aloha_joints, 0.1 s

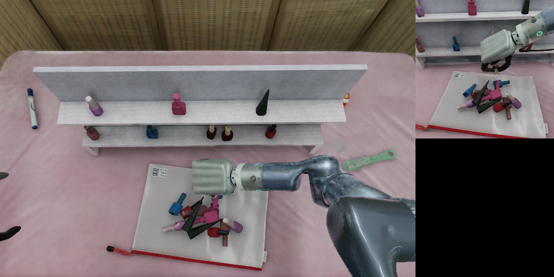R joints 89 -86 -28 -61 -105 56 10, 395 -38 81, -23 -11 -97, -2 99 -10, 10, tips -25 97 107, -47 113 131, -43 80 86, -55 81 70, -70 83 57. L joints -5 -59 -2 -106 87 89 2, 313 378 228, 47 -55 -70, 87 12 48, 101, tips 10 69 140, 18 160 137, 25 80 89, 38 82 73, 54 83 61. Camera 222 -27 857, 36 1 -93, 2 -100 0
[-0.079, -1.031, -0.038, -1.843, 1.517, 1.552, 0.039, 1.00, 0.010, 0.069, 0.140, 0.018, 0.160, 0.137, 0.025, 0.080, 0.089, 0.038, 0.082, 0.073, 0.054, 0.083, 0.061, 1.547, -1.505, -0.490, -1.065, -1.840, 0.984, 0.180, 0.10, -0.025, 0.097, 0.107, -0.047, 0.113, 0.131, -0.043, 0.080, 0.086, -0.055, 0.081, 0.070, -0.070, 0.083, 0.057]

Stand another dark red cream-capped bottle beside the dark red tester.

[-0.079, -1.031, -0.038, -1.843, 1.517, 1.552, 0.039, 0.99, 0.010, 0.069, 0.140, 0.018, 0.160, 0.137, 0.025, 0.080, 0.089, 0.038, 0.082, 0.073, 0.054, 0.083, 0.061, 1.483, -1.388, -0.420, -1.267, -1.684, 0.930, 0.098, 0.00, -0.025, 0.097, 0.107, -0.047, 0.113, 0.131, -0.043, 0.080, 0.086, -0.055, 0.081, 0.070, -0.070, 0.083, 0.057]
